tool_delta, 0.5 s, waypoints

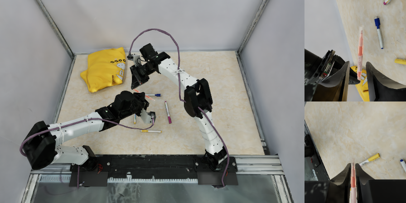R -141 788 553, -78 63 -3, 45 59 67, 8. L -85 779 477, 63 49 60, -26 86 -43, 27. Camera 941, -4 86 50, 100 5 0

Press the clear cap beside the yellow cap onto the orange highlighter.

R454541492441518522492 L457549423499487492501
